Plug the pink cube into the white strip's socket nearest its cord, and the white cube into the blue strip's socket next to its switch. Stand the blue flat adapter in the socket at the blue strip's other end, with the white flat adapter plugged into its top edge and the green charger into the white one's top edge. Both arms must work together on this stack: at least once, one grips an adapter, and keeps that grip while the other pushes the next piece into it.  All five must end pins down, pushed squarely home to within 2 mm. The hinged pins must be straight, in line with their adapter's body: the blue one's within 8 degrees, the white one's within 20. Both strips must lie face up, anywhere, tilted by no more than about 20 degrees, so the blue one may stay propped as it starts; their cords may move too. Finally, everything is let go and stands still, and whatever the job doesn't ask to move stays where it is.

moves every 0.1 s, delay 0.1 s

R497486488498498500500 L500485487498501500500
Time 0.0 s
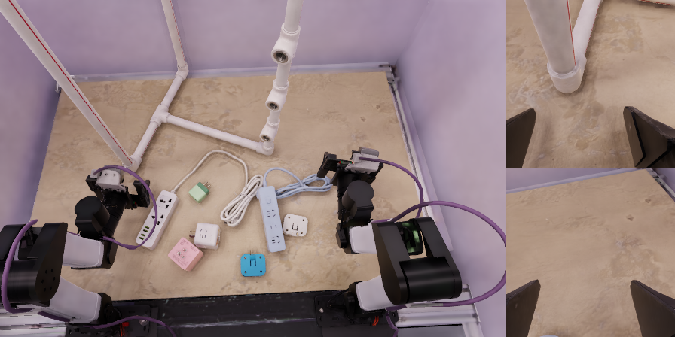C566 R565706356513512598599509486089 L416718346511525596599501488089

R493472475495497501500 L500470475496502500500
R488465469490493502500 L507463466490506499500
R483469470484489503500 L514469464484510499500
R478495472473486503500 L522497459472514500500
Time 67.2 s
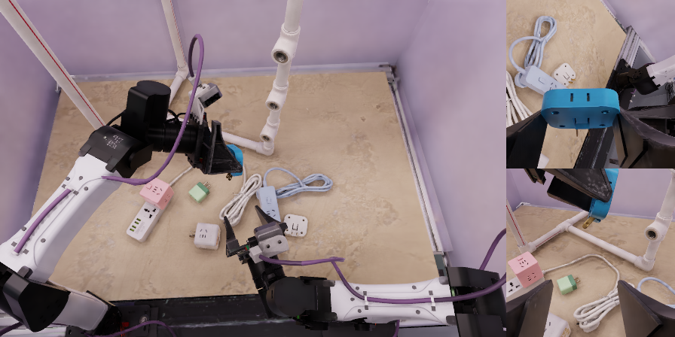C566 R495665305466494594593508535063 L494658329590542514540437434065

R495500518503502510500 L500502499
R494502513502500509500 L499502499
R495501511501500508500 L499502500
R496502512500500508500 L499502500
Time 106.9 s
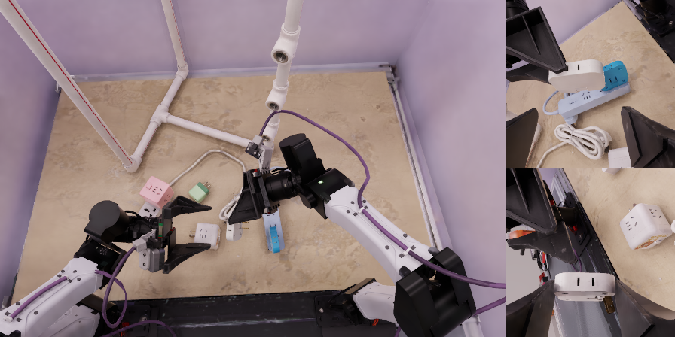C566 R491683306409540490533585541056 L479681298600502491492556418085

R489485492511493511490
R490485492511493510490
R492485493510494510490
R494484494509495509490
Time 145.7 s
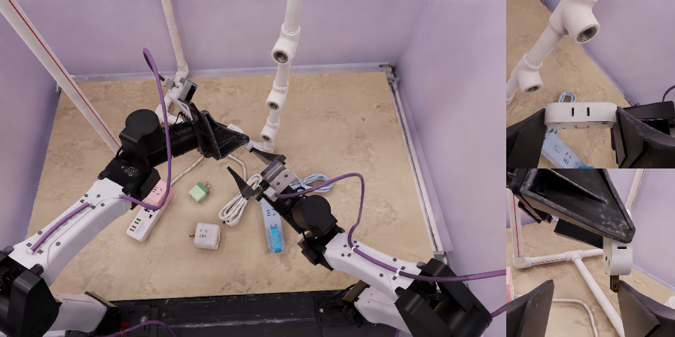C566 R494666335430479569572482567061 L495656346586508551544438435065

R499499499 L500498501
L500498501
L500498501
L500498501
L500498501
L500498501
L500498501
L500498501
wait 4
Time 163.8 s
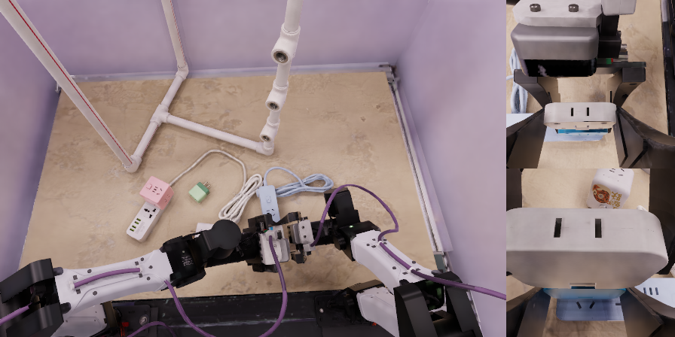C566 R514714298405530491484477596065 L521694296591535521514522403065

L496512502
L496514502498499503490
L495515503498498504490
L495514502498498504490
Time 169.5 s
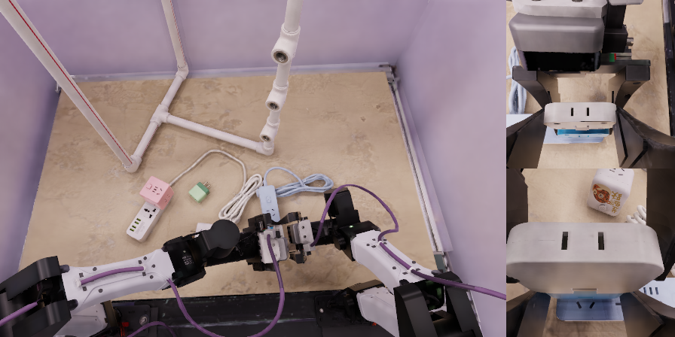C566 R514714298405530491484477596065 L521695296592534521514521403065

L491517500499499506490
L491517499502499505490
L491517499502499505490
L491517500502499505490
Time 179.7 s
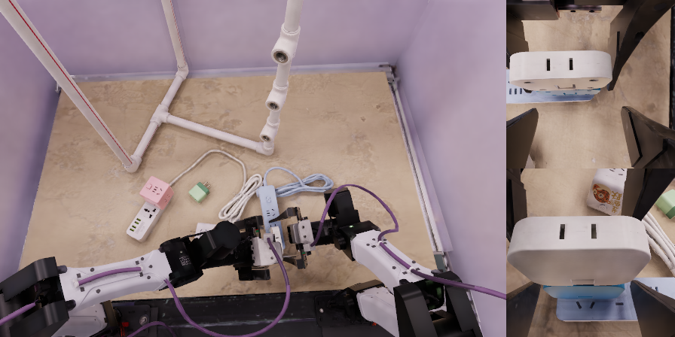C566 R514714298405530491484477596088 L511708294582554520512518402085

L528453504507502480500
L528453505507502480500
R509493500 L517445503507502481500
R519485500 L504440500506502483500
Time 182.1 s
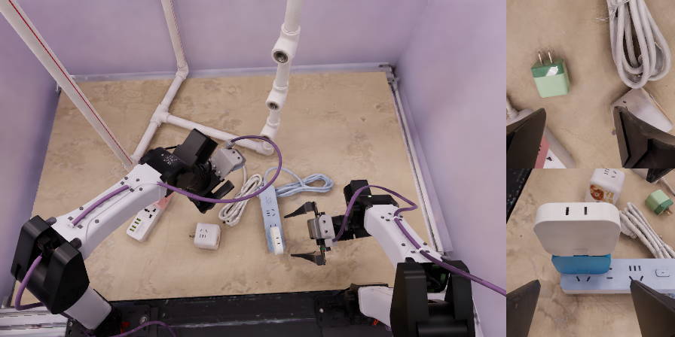C566 R523706299405529491484477596088 L471709329527594521561500421069

L490512513497494506500
L492511512498494505500
L493512516498494505500
L493513515498494504500
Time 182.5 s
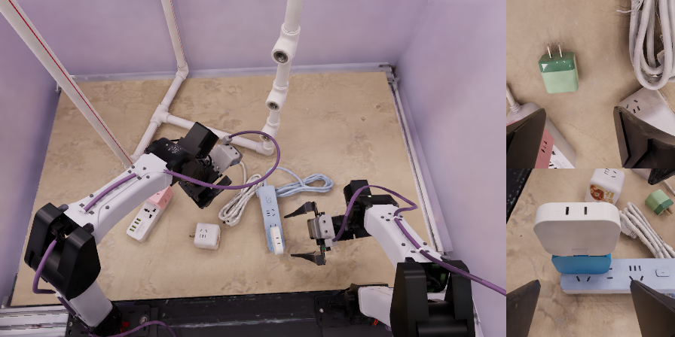C566 R523706299405529491484477596088 L467712331520597516565499424069

L493512514498495504500
L494511513499495504500
L495510513499495503500
L495511513499495503500
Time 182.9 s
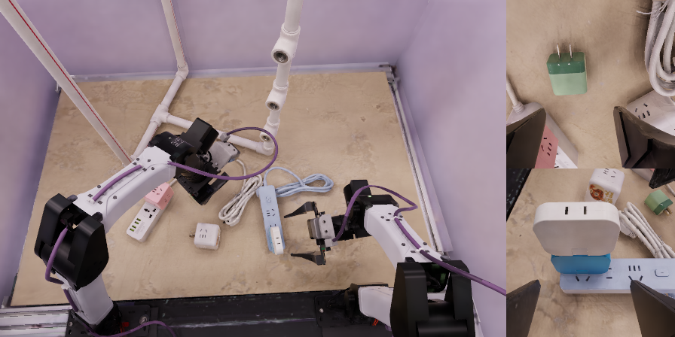C566 R523706299405529491484477596088 L465714333516598513568498427069

L496509511500496503500
L498507510501497502500
L499505508
L500504508
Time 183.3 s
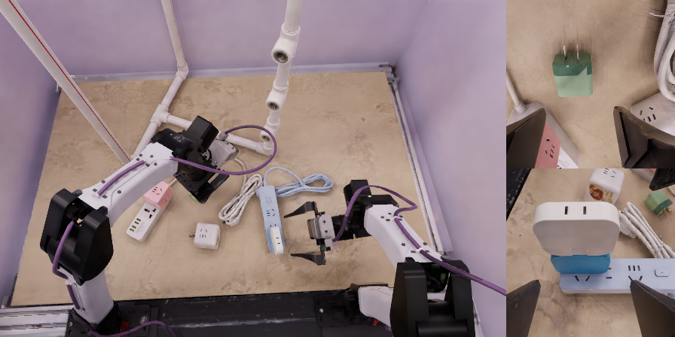C566 R523706299405529491484477596088 L464716334514598511570498429069

L500504509
L501504509
L501504508
L501503507
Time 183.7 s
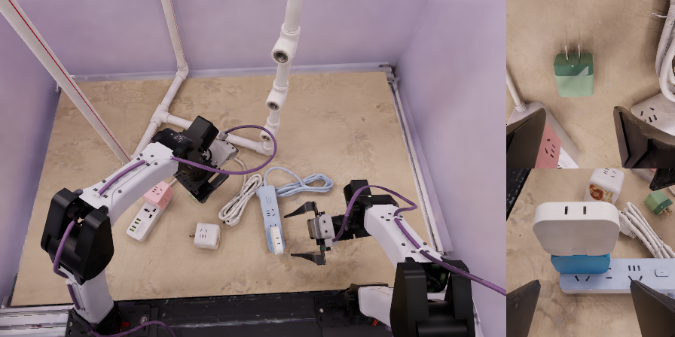C566 R523706299405529491484477596088 L464716334513599511570499429069

L501502506
L502500505
L502500503
hold
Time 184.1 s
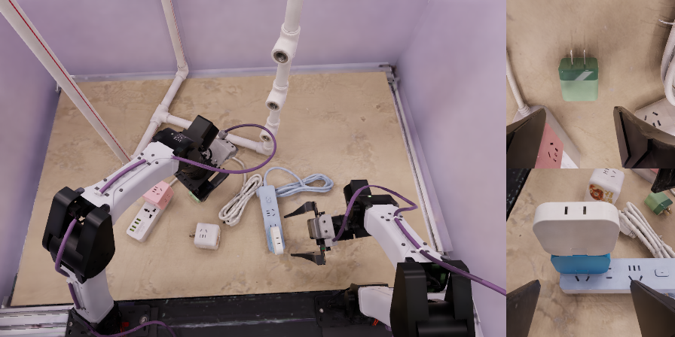C566 R523706299405529491484477596088 L464717336512598513571500430069

hold
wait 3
L500510499
L500518500
L500524500
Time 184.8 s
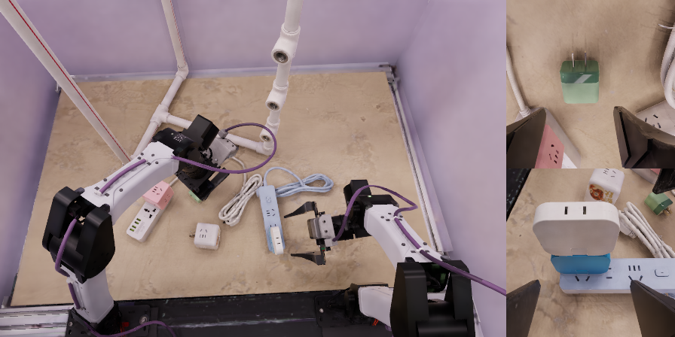C566 R523706299405529491484477596088 L464717337513598514571500430069

L498522496
L497521495
L498517496
L498517496
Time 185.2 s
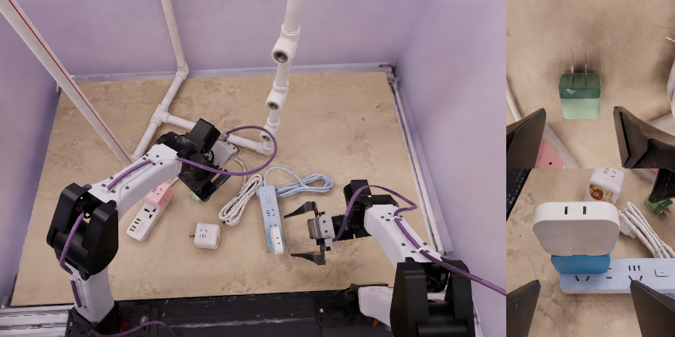C566 R523706299405529491484477596088 L465722337513598514571500430069

L497518496
L497518495
L496517494
L496516494
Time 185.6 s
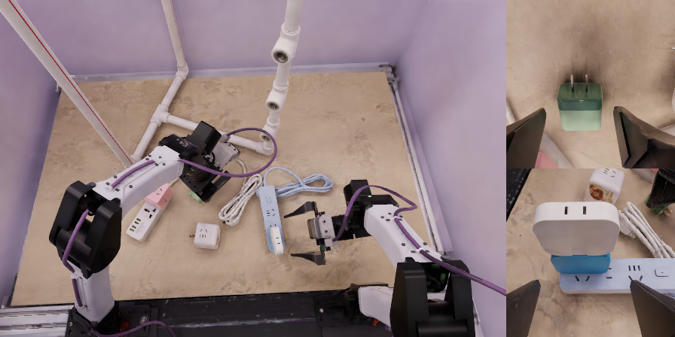C566 R523706299405529491484477596088 L465725338514598515571500430069

L496513494
L496511494
L496509494
L495508493
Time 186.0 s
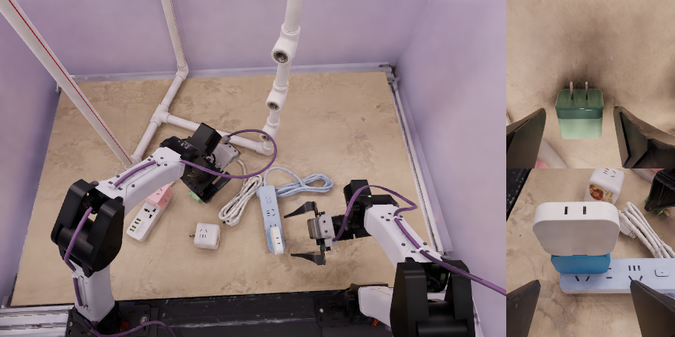C566 R523706299405529491484477596088 L465727338514598515571501430069

L495507493497501501500
L495507492497500501500
L496506493497500501500
L497504495
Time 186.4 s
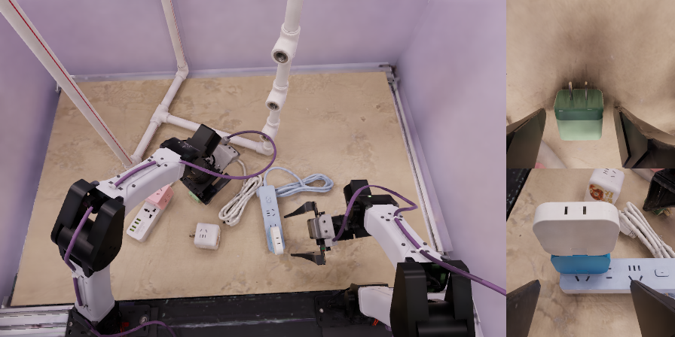C566 R523706299405529491484477596088 L465728337513598514571500430069

L499502498
L499502498
L499502498
L499502498
L499502498
L499502498
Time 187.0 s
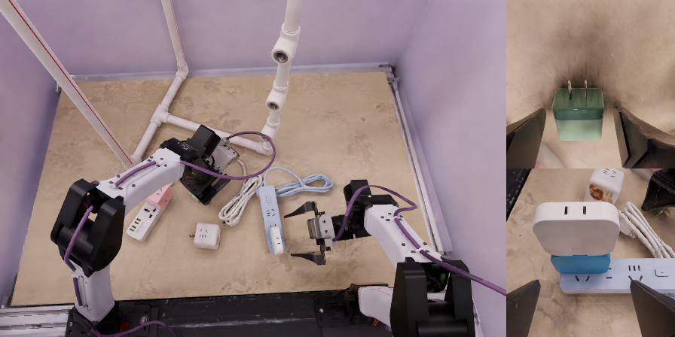C566 R523706299405529491484477596088 L464728337514598513571500430069

L499502498
L499501498
L500501498
L499501498
L499501498499501501460
L499501498499501501460
L500501498499501501470
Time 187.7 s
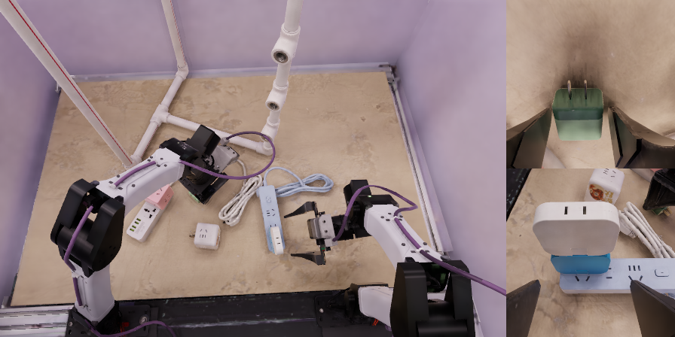C566 R523706299405529491484477596088 L464728337514598513571499430050

L500501499500501501487
L499501499500500501487
L499501500500500501487
L498501500
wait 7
L503481492498497501490
L507462486496493502490
L515446474494487504490
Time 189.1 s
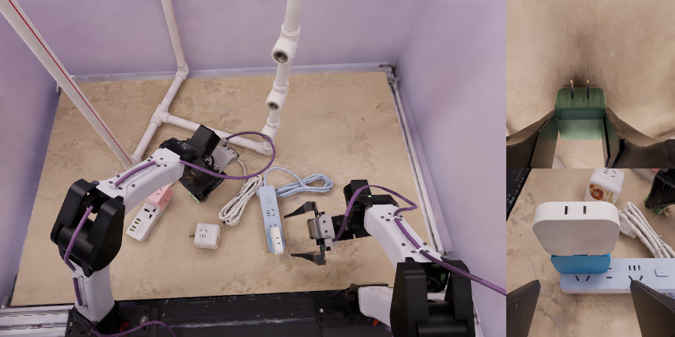C566 R523706299405529491484477596088 L464728336512599511572499430041

L525432467495482504490
L532431458498478503490
L529434449498476504490
L522444448500476503490
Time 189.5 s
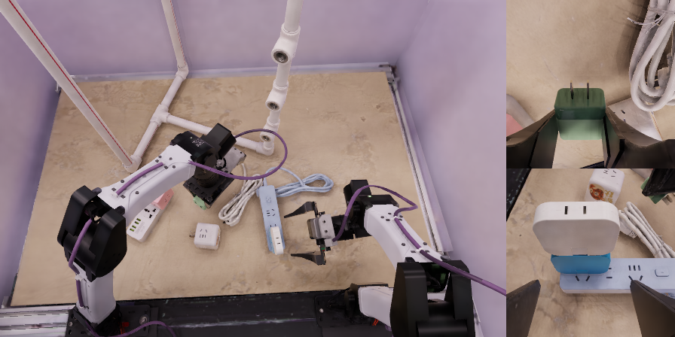C566 R523706299405529491484477596088 L470717326504600504580500439041

L519448452503476501490
L517451458506477498490
L517461460508478496490
L516471458508479496490
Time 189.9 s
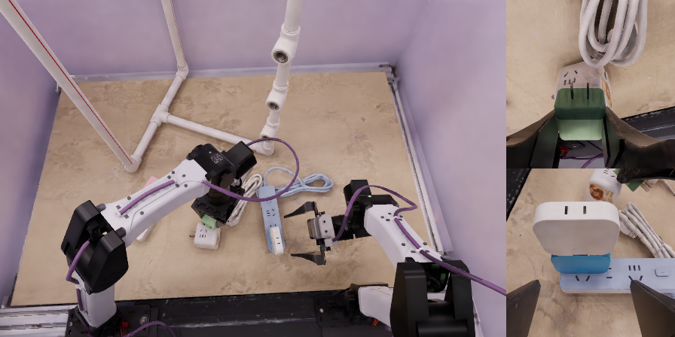C566 R523706299405529491484477596088 L476709311496600502589504454041

L515481457508480496490
L515492460509480495490
L515500465510480492490
L516505470511480490490
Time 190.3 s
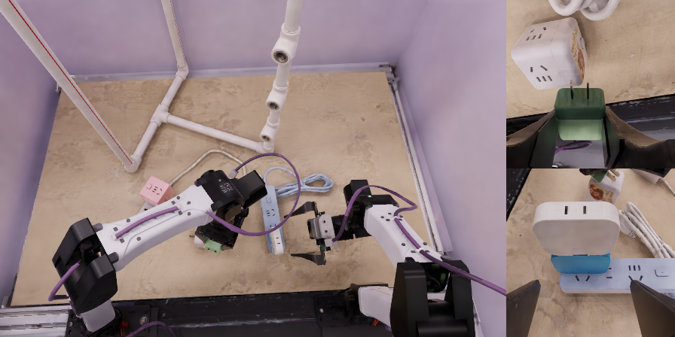C566 R523706299405529491484477596088 L478710295490599503594510467041

L519510478512480487490
L522512485513481485490
L522513490512482485490
L523507496511484485490
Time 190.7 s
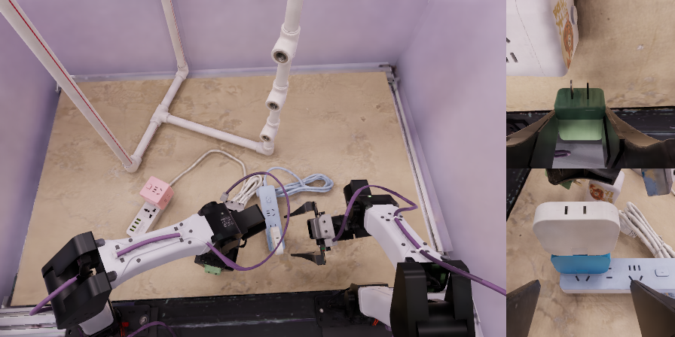C566 R523706299405529491484477596088 L477718285488599506597513479041

L525502501511487485490
L524499504510490485490
L523497505509492486490
L521494505508493487490
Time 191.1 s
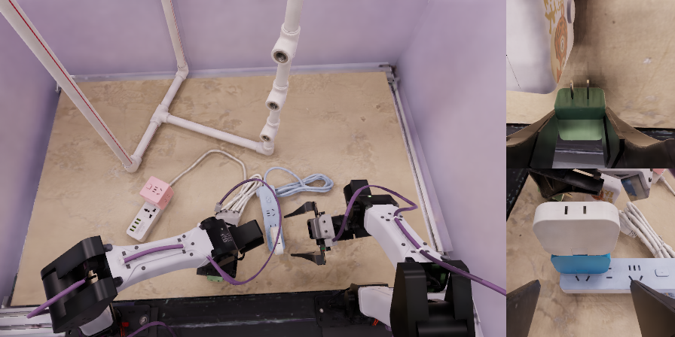C566 R523706299405529491484477596088 L477727282490599510599511491041

L522491505507495487490
L521492505507495488490
L521495505506496488490
L521498505505497489490
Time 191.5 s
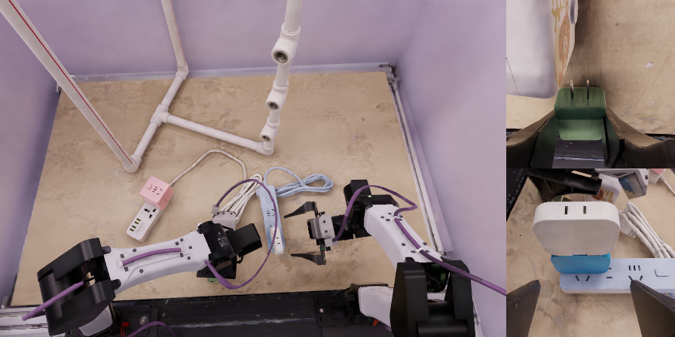C566 R523706299405529491484477596088 L477728282491599512599509495041

L520500505505498490490
L520500505504498490490
L520500505504498490490
L520499506504498491490
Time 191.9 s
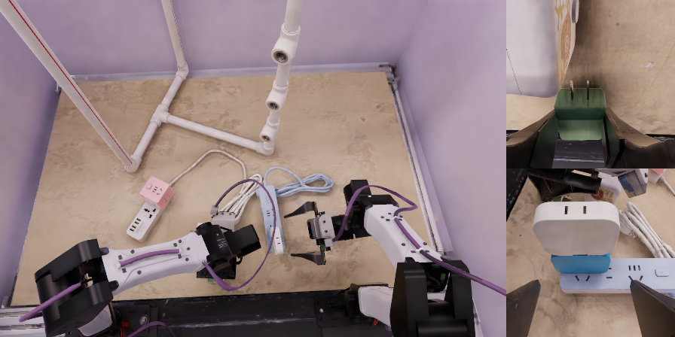C566 R523706299405529491484477596088 L477728282493599513600508496041

L520499506504498491490
L521499506504498491490
L520499506504498491490
L520499506504498491490
L520499506504498491490
L520499506504498491490
L520499506504498491490
L520499506504498491490
L520499506504498491490
L520499506504498491490
L500500500500500500490
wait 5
L501500500500500499526
L501500501500500499526
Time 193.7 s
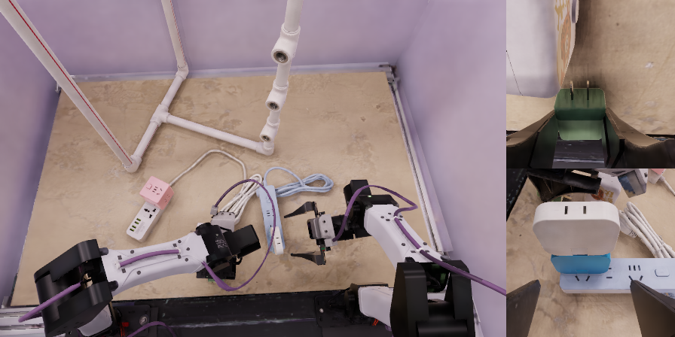C566 R523706299405529491484477596088 L477728282493599513600508496042

L501500500500500499523
L500500500500500500500
L500500500
hold
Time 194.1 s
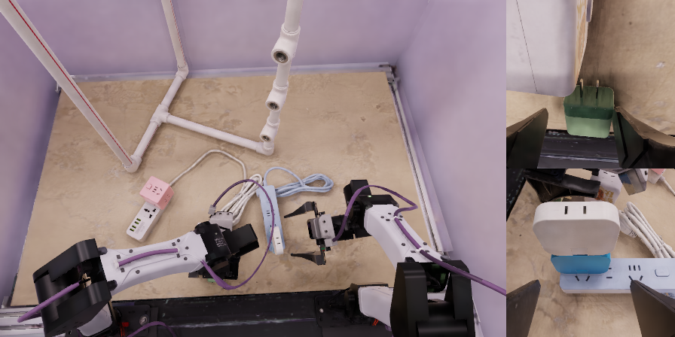C566 R523706299405529491484477596088 L475728281490599512599510496065

hold
R501485501500500500480 L502486500
R503470502500500500480 L504472500
R501461501501494494486 L498459501
R499458501503488489500 L495447504502501495500
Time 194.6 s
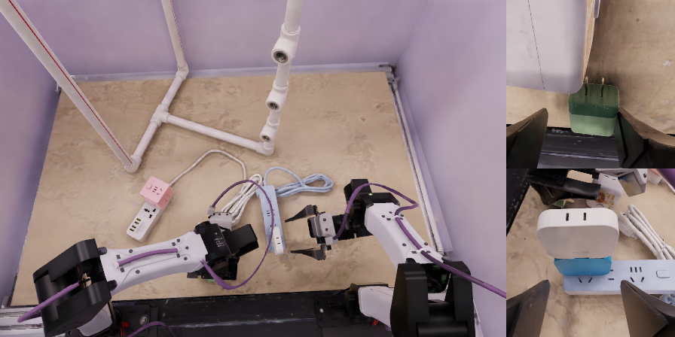C566 R523703299405530490484479596069 L474726281488599511599513495065

R496465495503485486500 L483452506503501492500
R494474489501484485500 L471458508505502489500
R496480487500486485500 L462468509505502488500
R496481488501487485500 L457480507505503491500
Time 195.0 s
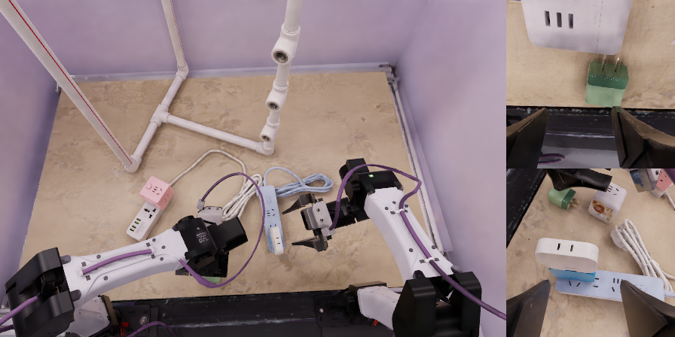C566 R521692300411541479468477592069 L467717282491599513599509495065

R495481488501488485500 L460486508506504491500
R494482488501488484500 L463489508507504490500
R497488491500492488500 L478489508507504491500
R496489492501493488500 L481489511508504490500
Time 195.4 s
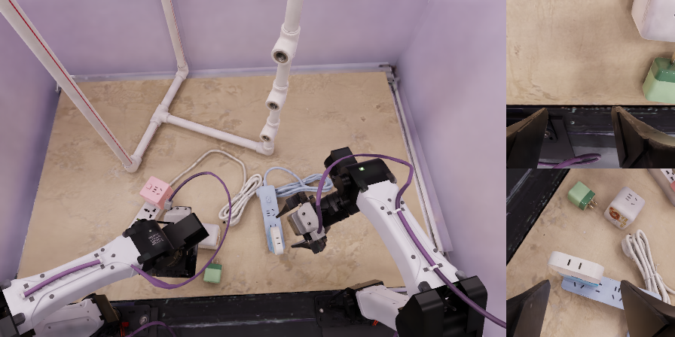C566 R519687297420551470454479586069 L452716282493599514600508495065

R495490491501494487500 L480490513509505490500
R490486489503491486500 L469494513510504491500
R492488493503494489500 L480491512510504491500
R492490492504495488500 L482486514511506492500
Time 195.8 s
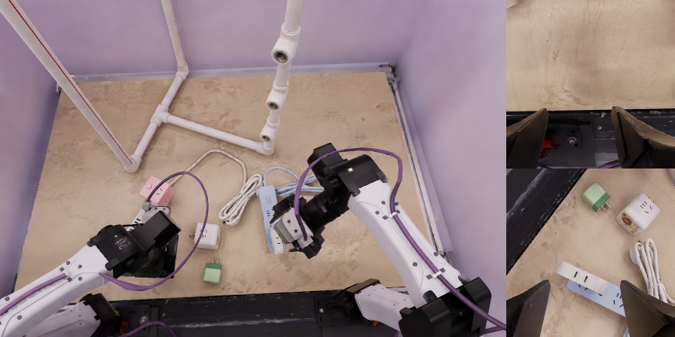C566 R516684294429560463443482580069 L441716282496598518600505495065

R490492491505494486500 L480484517512507493500
R487490490506492487500 L476484518512505493500
R482491488509491485500 L485486514510505494500
R480494487511491483500 L498488509507507495500
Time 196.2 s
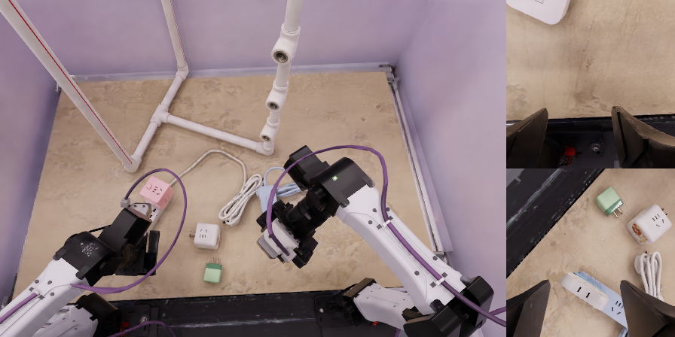C566 R512681288442570459432486572069 L430714286500596527600502496065

R475498483513490481500 L506492505504507496500
R473500484515490481500 L507492504504504496500
R472506489518492482500 L507492505504502496500
R470509492520493483500 L507492505504501496500
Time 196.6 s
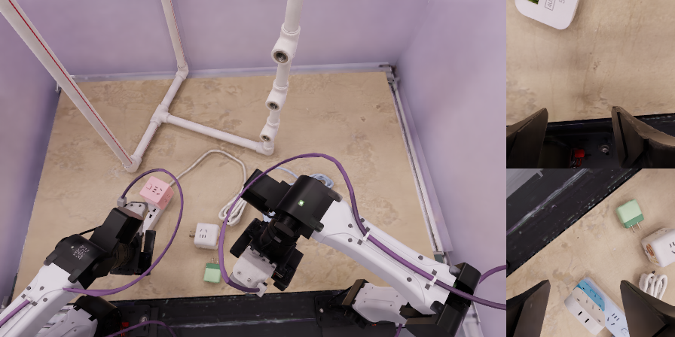C566 R505682279465583457418494557069 L429713286501596528600502492065

R468513495522493485500 L506492505504501496500
R466514497523493487500 L506492505504501496500
R465518500524492489500 L505493505503501497500
R464521501525492491500 L504495505502500498500
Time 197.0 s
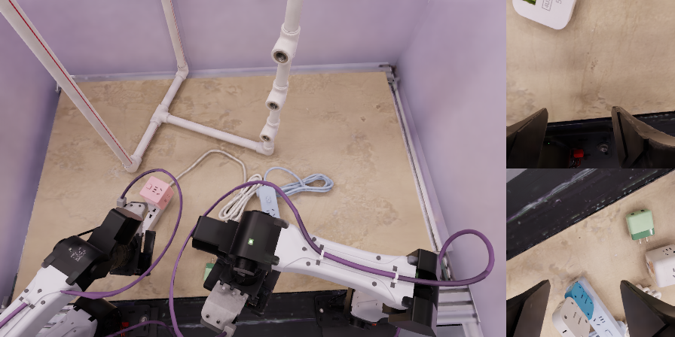C566 R497688272488594469410503543069 L430713286503596529600500491065

R465524504526491493500 L504496505
R465526507526490495500 L503496505
R466528512527490497500 L503497504
R466529516527489498500 L502499503
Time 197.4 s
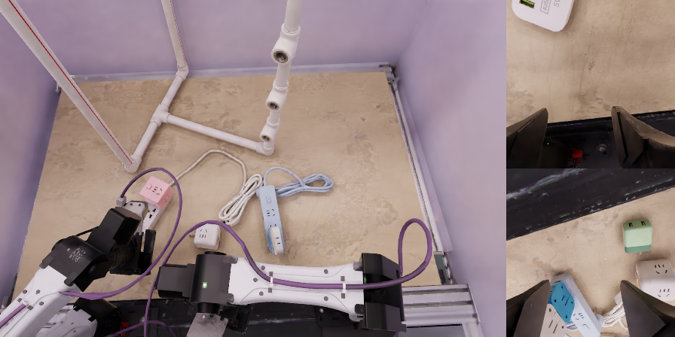C566 R490698269505599488405508530069 L430712287504595530600499490065

R469528519526489500500
R474526520524490501500
R479523520522491502500
R484513516516492502500
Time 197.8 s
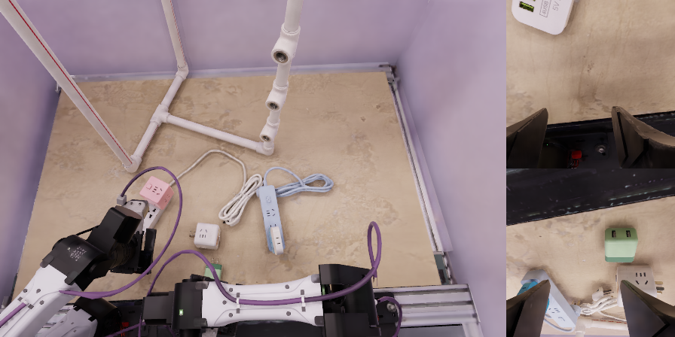C566 R484707270509599507403508522069 L431712288504595531600499490065

R485510515514492503500
R486508514512493503500
R489510513512493502500
R490509511511493502500
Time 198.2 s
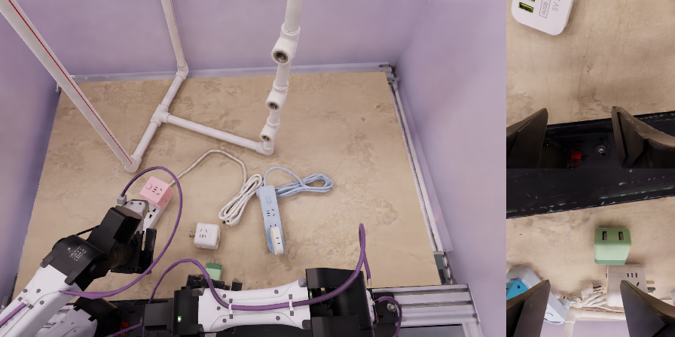C566 R482713274508598520402505517069 L431712288504595531600499490065

R490508510510493502500
R490506510510493502500
R490506510510494502500
R490507510510494501500
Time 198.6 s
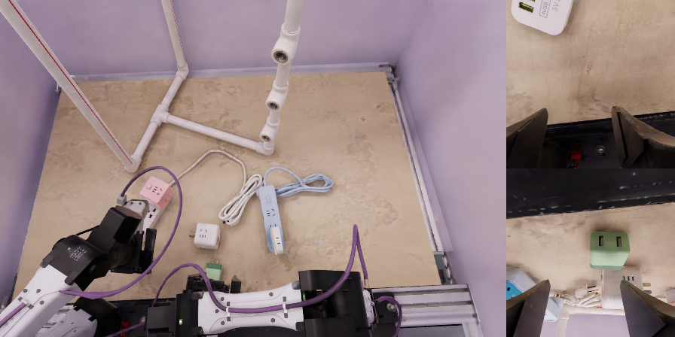C566 R481716276508596526401504513069 L431712288504595531600498491065

R491504508508495501500
R492501507506496502500
R493498506505496502500
R494497505505497502500
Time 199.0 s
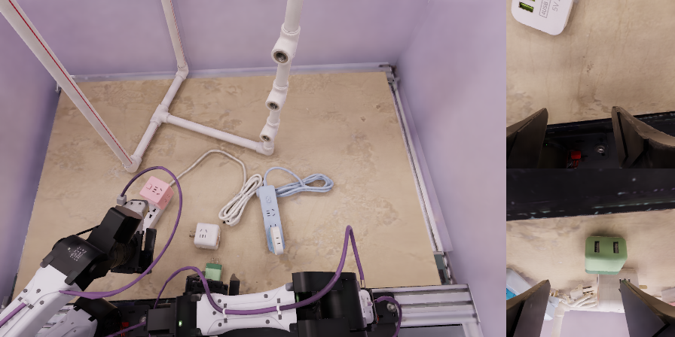C566 R481718277507595529401504511069 L431712288504595531600498491065

R494496505505497502500
R495496505505497502500
R495497504504497501500
R497498502503498501500
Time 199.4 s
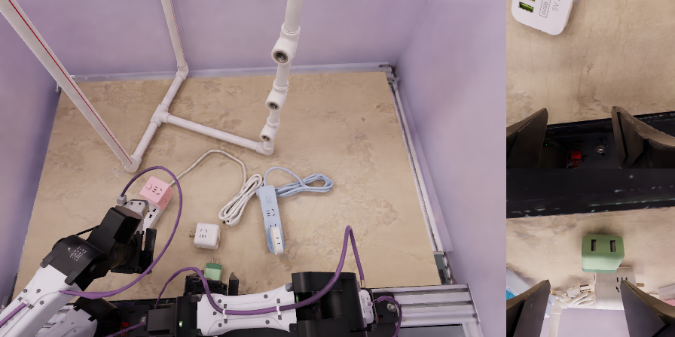C566 R480718277506595532400503509069 L431712288504595531600498491065

R498498501
hold
hold
hold
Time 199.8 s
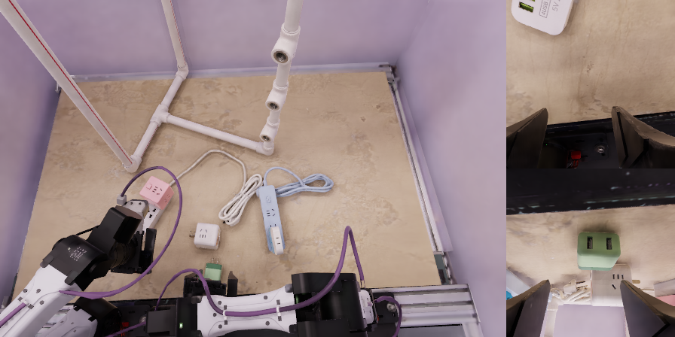C566 R479718278505594534400502508069 L431712288504595531600498491065

hold
R497501502499502500500
R493503504499505501500
R491507505499505501500
R488511505499506501500
R491515505499506501500
R492515506499506502500
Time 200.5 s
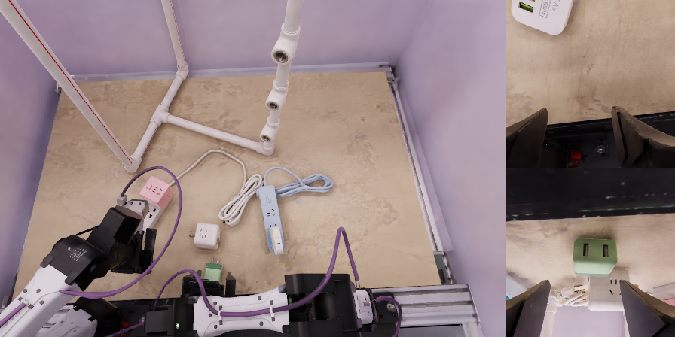C566 R478720278506594534400504508069 L431712288504595531600498491065

R494513506499505503500
R495509505499505503500
R497510505499504502500
R500513505499504501500
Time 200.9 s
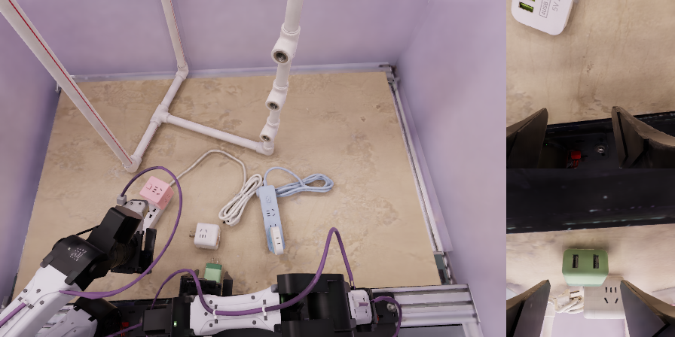C566 R476722278504594534400501509069 L431712288504595531600498491065

R502515505499504500500
R503516505499504499500
R502515505499504499500
R502512505499504500500
